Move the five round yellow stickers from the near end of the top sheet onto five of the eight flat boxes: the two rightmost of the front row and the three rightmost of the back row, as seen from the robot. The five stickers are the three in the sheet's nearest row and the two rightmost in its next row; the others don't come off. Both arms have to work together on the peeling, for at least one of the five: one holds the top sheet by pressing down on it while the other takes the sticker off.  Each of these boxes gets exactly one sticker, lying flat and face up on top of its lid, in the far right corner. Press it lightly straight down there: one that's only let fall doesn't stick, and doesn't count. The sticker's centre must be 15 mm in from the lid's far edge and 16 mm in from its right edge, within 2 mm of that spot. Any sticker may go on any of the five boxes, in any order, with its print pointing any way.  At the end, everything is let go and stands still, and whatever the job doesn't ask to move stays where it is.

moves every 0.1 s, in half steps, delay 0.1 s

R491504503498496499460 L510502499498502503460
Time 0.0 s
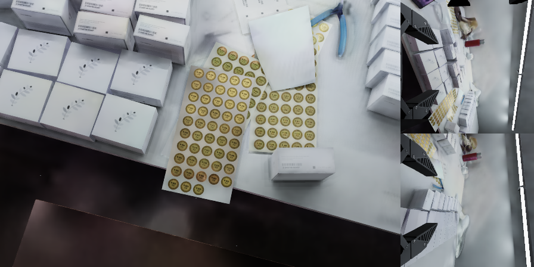C576 R600663288499525597600498501108e562693170 L398669289558526577580499440108e403688179

R481506507497492498460 L520504499496502507460
R459514514493482496460 L543510500490506515460
R441522520492476494460 L562516498487510520460
R419532530488466492460e559478484 L590520495481516528460e442460483
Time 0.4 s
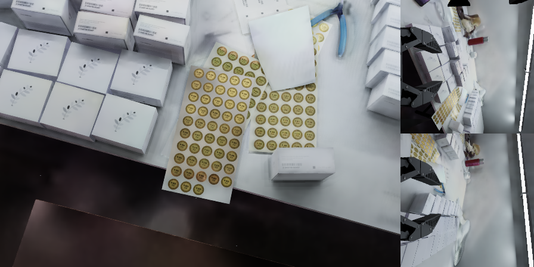C576 R592665291490528595599495512063e567691170 L405671289558536573578502437063e399686178

R402538535485458490460e574472494 L607524495476518532468e419452498
R400544534483456486460 L620528489474522535481
R393540537485454487463 L622528491473522537492
R391538537485454487475 L622526491474520538500
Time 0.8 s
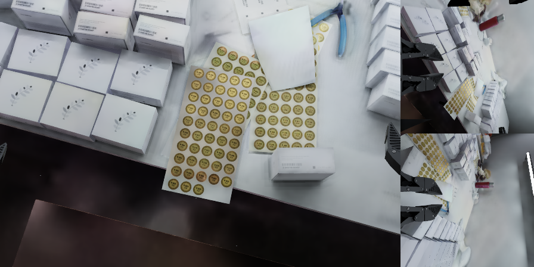C576 R574672297467539586592491539018e578687171 L424676289554559560570506429032e385678183

R392538538485454487489 L619524491482528534500
R436520524491474492500 L574508494488516521500
R438522524491474492500 L565510500482504527500e400300645
R412532530488462489500 L587510500475506536500e415204694
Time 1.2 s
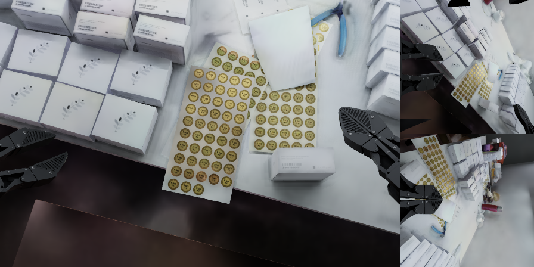C576 R556679303450549571578490562000e588680181 L443682288550575544557510418031e369666210

R398542537485454487500 L624520492466512547500e463130748
R398544537485454487500 L642532487456510555500e546082782
R443526524491474492500 L613534489460498548500e581150741
R443532524492474490500 L615558498459496557500e675182738
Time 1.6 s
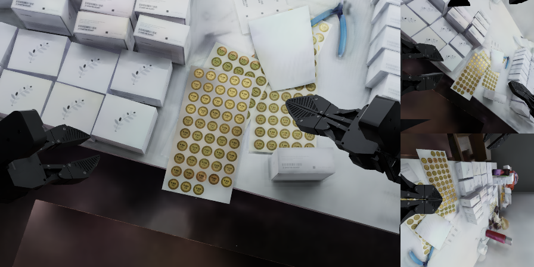C576 R536687309435560548555492583000e592673200 L461683286542586529543509410031e367627237

R421550528488462489500 L615576505461500561500e748248715
R407564531486456488500 L620590504465510559500e790330681
R416566532486456488500 L627594501469516554500e804408642
R430560525490468491500 L610582497477514538500e745474591
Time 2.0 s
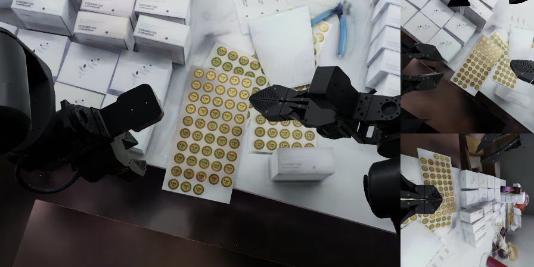C576 R520699314430568522527497596000e587668214 L479696286509599507537503407031e399593266

R446552524493480493500 L583562498485510522500e665514546
R464536514495490497500 L543538500492504509500
R476522508 L528520502
R489508505 L512510501
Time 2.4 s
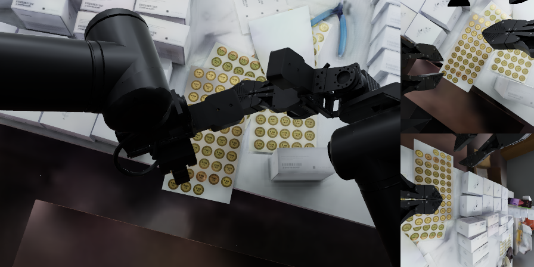C576 R512707318430571513519500598000e580666224 L490706286500600500533500405031e427592275

R494504501 L506504499
hold
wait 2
R498506499 L499506494
R498514499 L495514489
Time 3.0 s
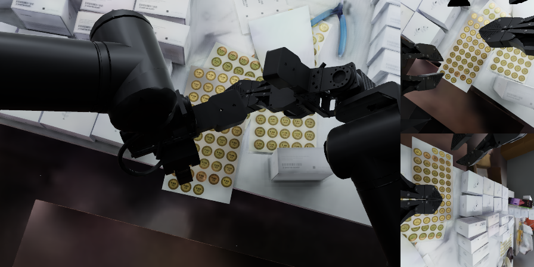C576 R512708318430571513519500598000e579666224 L491706286500600500533500405031e427593276

R499532497 L482536476
R499546497 L472554467
R499554494 L470566463
R499554494 L475570466
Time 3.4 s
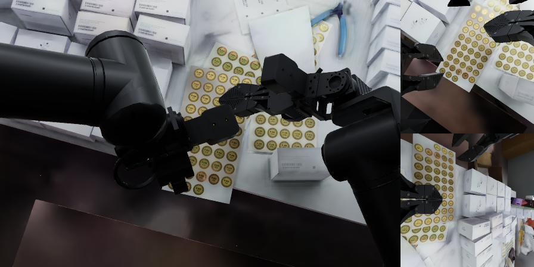C576 R512715318431571514519499598000e578668223 L488715281501600500533500405031e425597277

R498542496 L482554476
R499528497 L489534488
R498512499 L497516498
R499504497 L497506498
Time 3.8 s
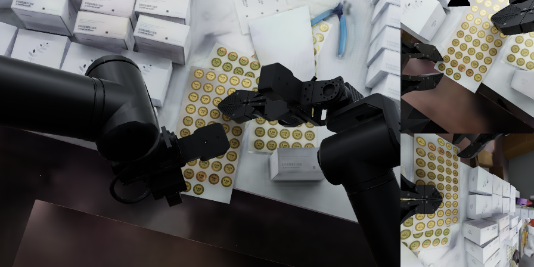C576 R511720318430570513519500598000e576670222 L486723278500600499532499405031e424602279

R499504497
R501504498
R501504498
R501504498
R501504498
R501504498
hold
hold
R501504498
R501504498
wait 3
R501504498
R501506498
R501506498
R501506498
R501506498
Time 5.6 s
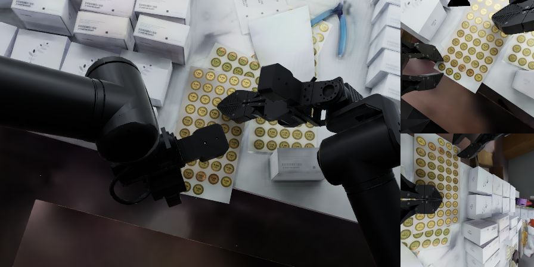C576 R511720318430570514518499598000e576670222 L485723278500600500533500405031e424602279

R501506498
R501506498
R501506498
R501504498
R501504498
R501504498
R501504498 L497504501
R501504498 L497506501503500499500
R501504498 L496506499
R501504498 L497506498
R501504498 L500508500
R501504498 L500500500
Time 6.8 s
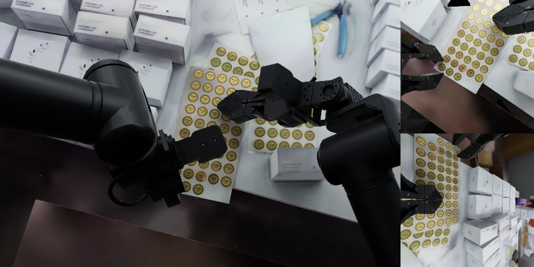C576 R511720318430570514518499598000e576670222 L485724278501600501533500405031e423603279

R501506498 L500500500
R501506498
R501506498
R501506498 L500502500500500500484
R501506498 L500504500500500500484
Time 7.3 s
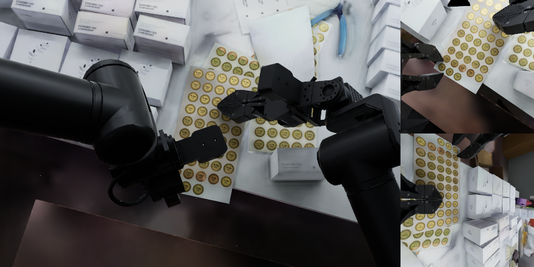C576 R511720318430570514519499598000e576670222 L485724278501600500533500406028e423603279

R501506498 L500500500500500500487
R502504497 L499496502500500500494
R502504497 L500490500500500500495
R501504498 L500484500
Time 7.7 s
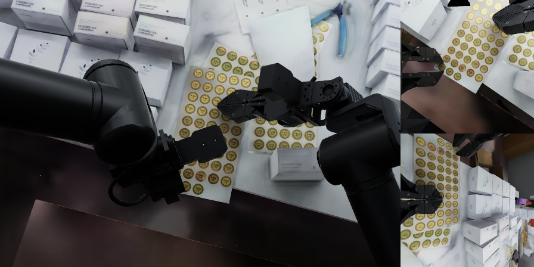C576 R511720318430570514519499598000e576670222 L485723278500600501533500406020e423602279

R501506498 L500482500
R501506498 L500480500500500500506
R501506498 L503488499
R501506498 L504494501
